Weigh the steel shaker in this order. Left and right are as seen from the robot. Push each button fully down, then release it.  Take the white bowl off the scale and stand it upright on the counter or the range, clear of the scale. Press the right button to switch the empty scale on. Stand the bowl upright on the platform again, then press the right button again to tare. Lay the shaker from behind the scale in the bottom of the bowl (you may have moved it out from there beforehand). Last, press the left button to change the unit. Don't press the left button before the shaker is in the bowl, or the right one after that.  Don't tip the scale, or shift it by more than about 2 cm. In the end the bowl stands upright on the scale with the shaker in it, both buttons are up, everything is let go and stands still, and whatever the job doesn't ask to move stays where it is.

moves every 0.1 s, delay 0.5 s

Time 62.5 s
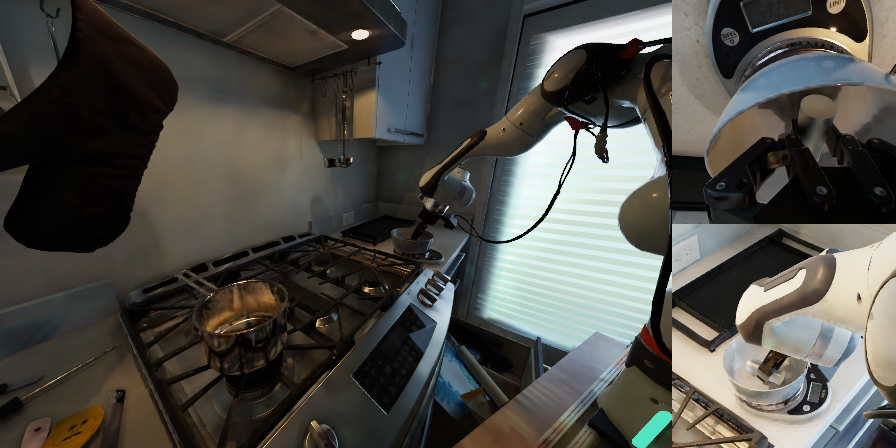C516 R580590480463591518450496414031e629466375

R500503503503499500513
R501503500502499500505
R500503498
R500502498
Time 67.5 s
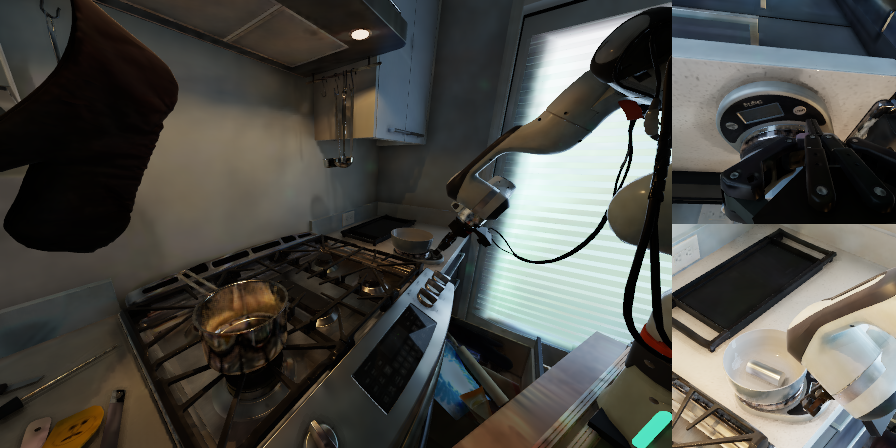C516 R600593463457586528444499417000e643459365

R500498499
R501498498
R501498498
R500498498
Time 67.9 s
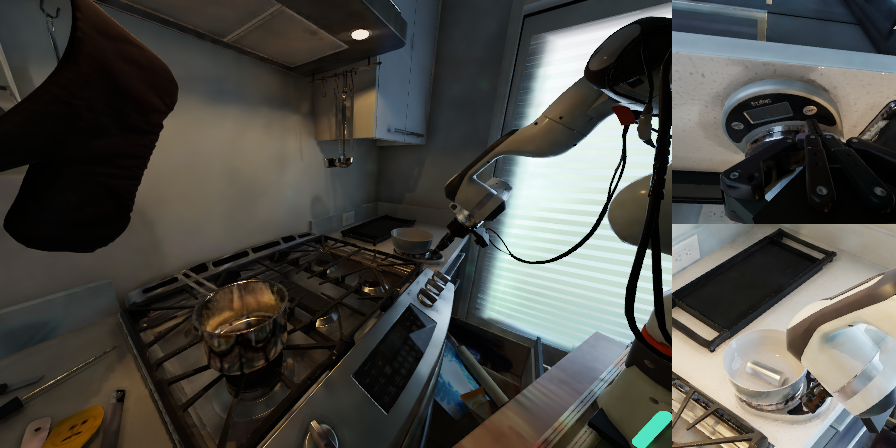C516 R600595465457586529444500417000e643461367

R500498498
R500498498
R500498498
R500498498
R500498498
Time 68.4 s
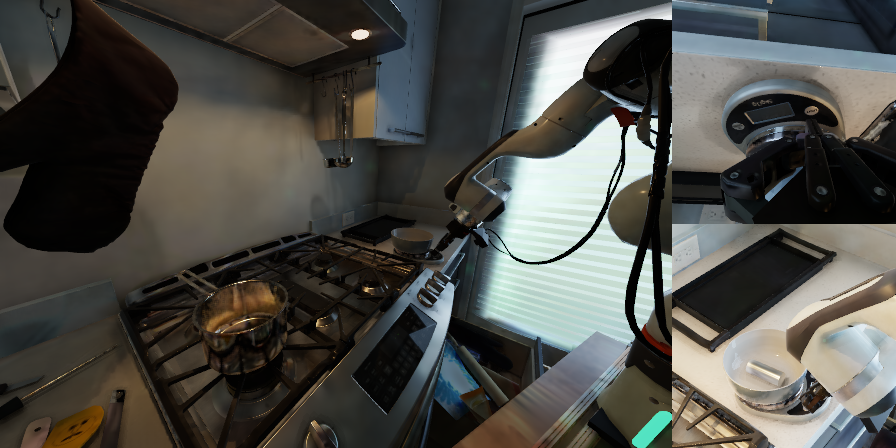C516 R600595466457586529444500417000e643461367

R500498498
R500498498
R500499497
R500500497
R500500497
R500500497
hold
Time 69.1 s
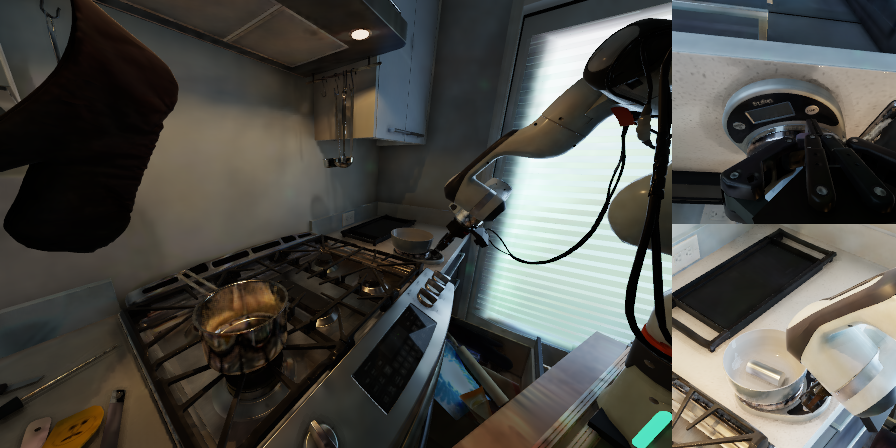C516 R600595466457586529444500417000e643461367

hold
R500503501
R500506503
R500508503
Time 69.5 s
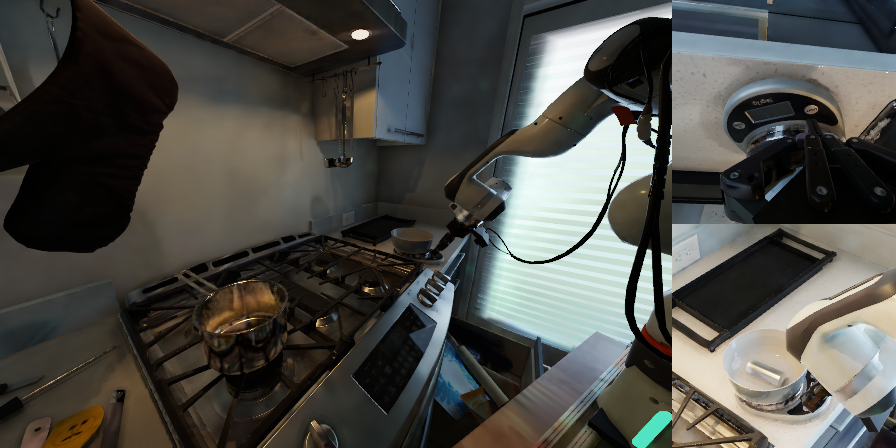C516 R600595466457586529444500417000e643461367

R499511504
R499513504
R500515504
R500516505
R501516506
R501517506
R500518507
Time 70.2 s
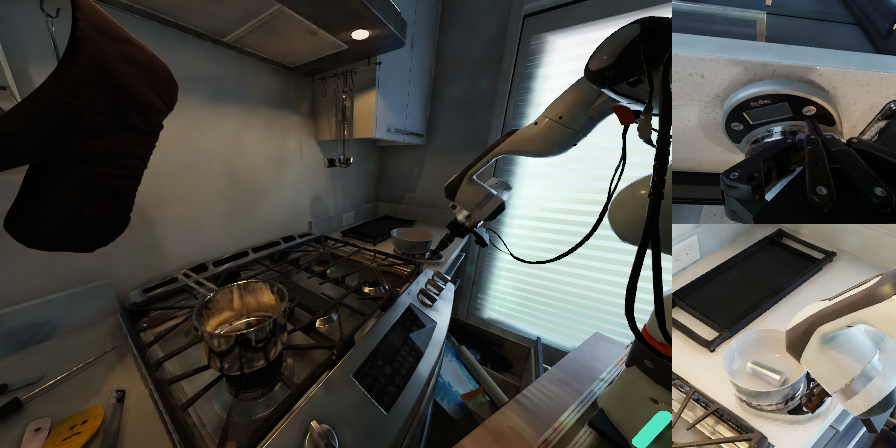C516 R600595465457586529444500417000e643461367

R500518508
R500519508
R500518508
R500518508
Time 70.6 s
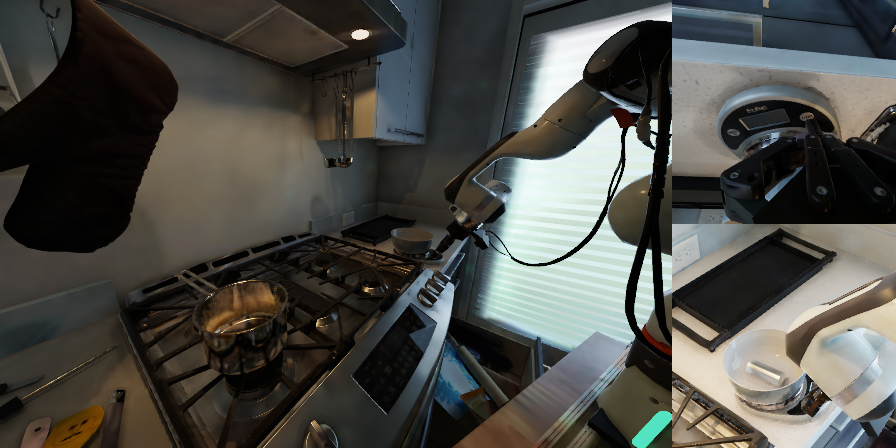C516 R600597464457586528444499417000e644462368

R500518508
R500518508
R500518508
R500518508
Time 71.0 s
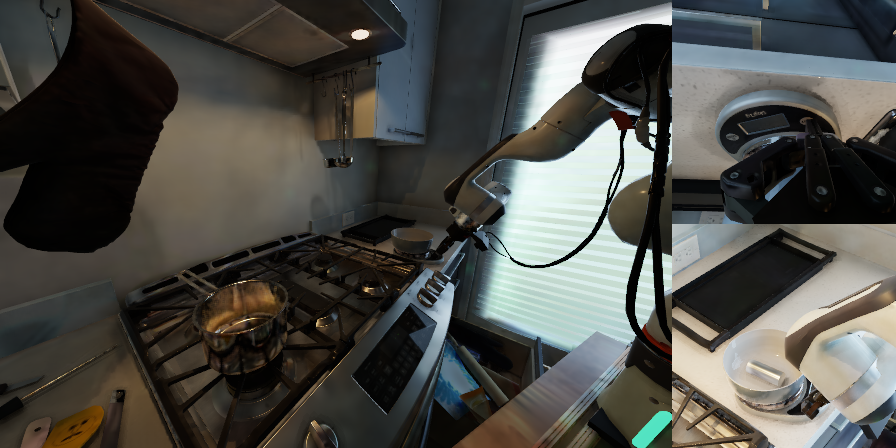C516 R600598464458586528444499417000e644462368

R500518508
R500518508
R500518508
R509495497
R517472487
R526450481500500501540
R530432475500499501540
R529421474499499501540
R525416474499498500540
R518426476499498499540
R513437479500498499540
R506461483500498500540
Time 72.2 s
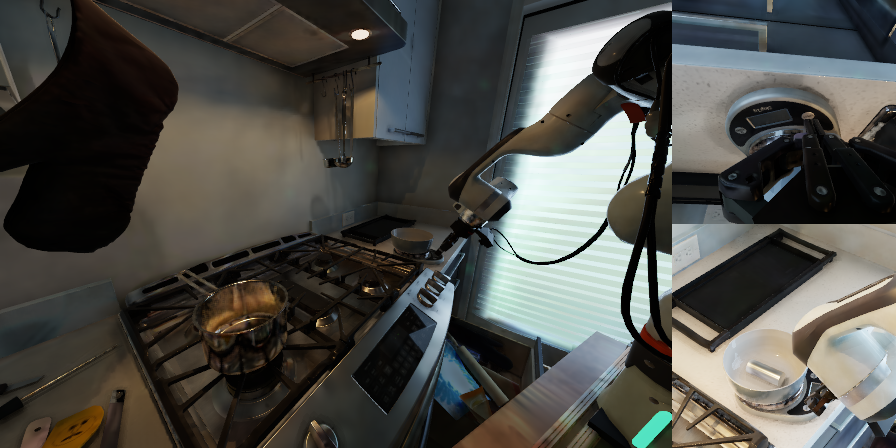C516 R604592463458586530443500418009e644458363

R502479488500498501535
R499492493500498502525
R498497497500498503516
R497498500500498503505
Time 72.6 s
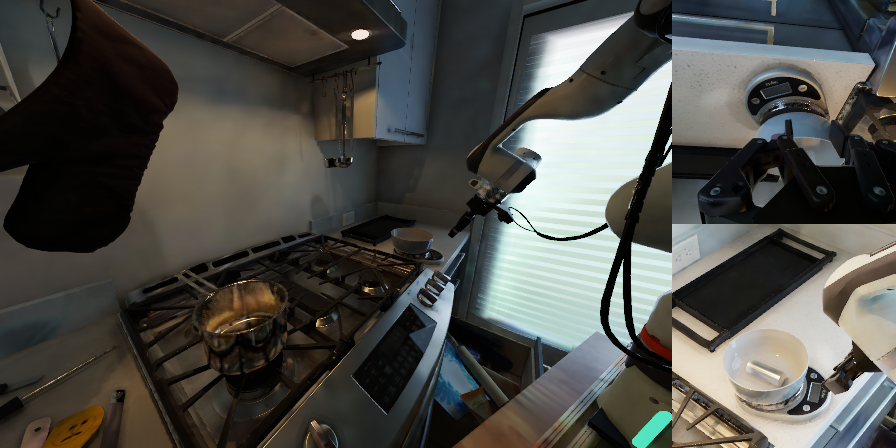C516 R612569458458586529443500418049e638444347

R497497501501498503500
R497496502501498503500
R498497503
R499497503
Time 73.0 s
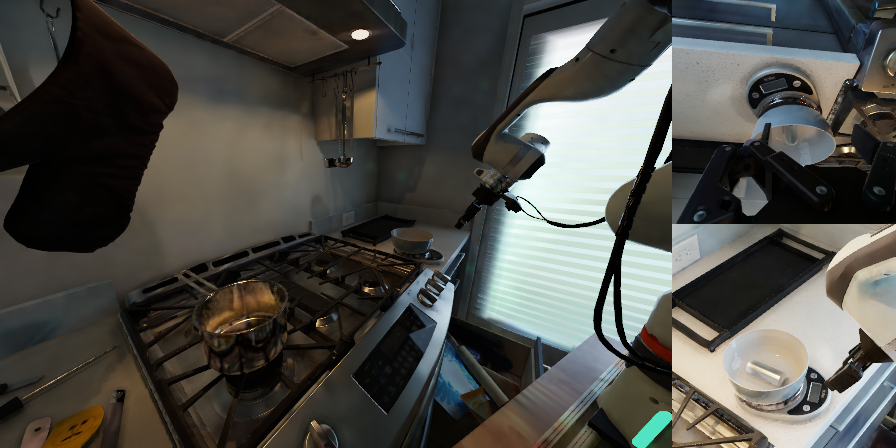C516 R614562455460587529443501418086e631439340

R499497504
R498498504
R498499503
R499500502
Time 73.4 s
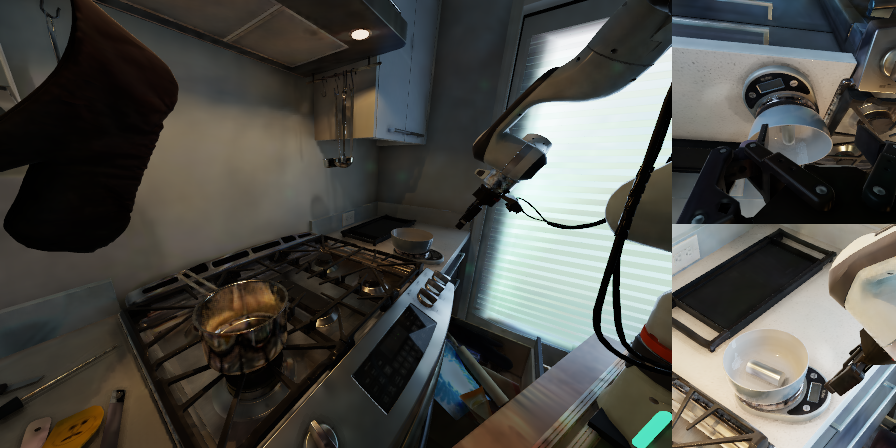C516 R614562454458586528443500418089e631439340

hold
hold
hold
hold
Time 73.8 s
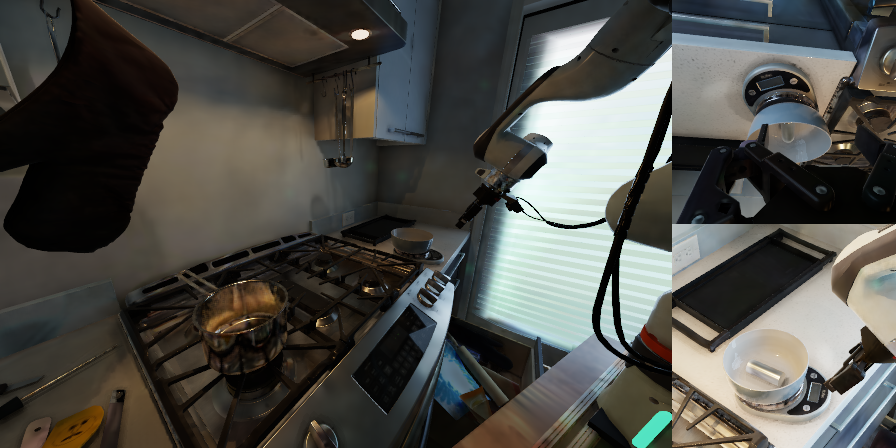C516 R613561454458586528444500417089e632439340

hold
hold
hold
hold
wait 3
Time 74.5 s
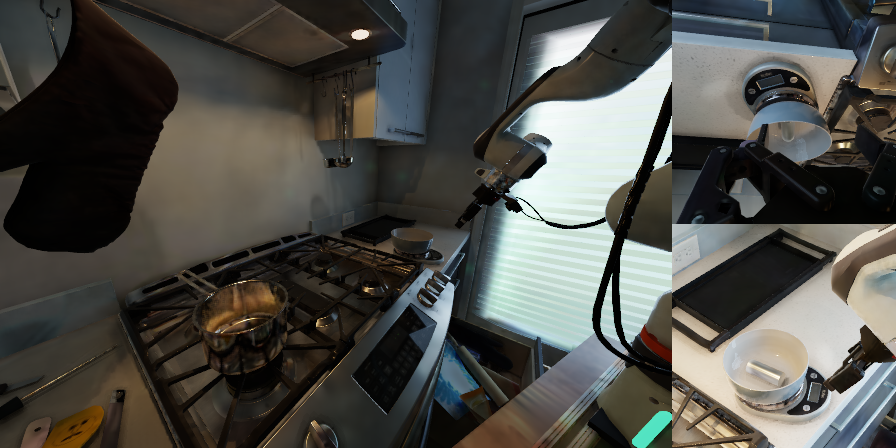C516 R613561455457586528444499417089e632439340

hold
hold
hold
hold
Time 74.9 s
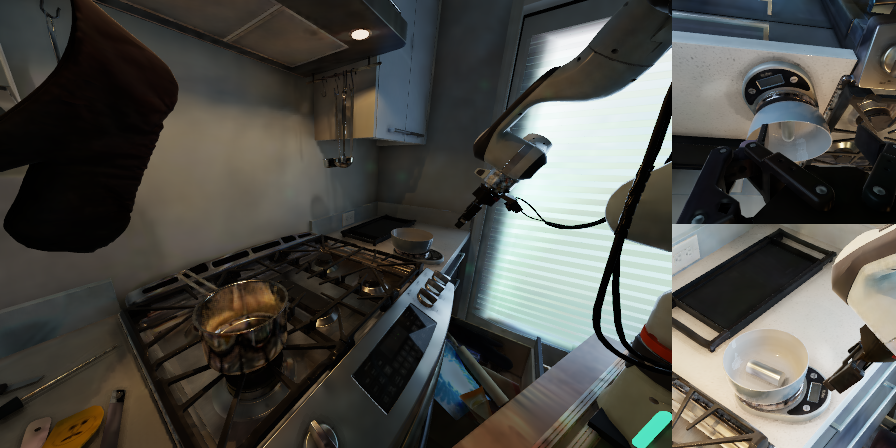C516 R613561455457586528444499417089e632440340

hold
hold
hold
hold
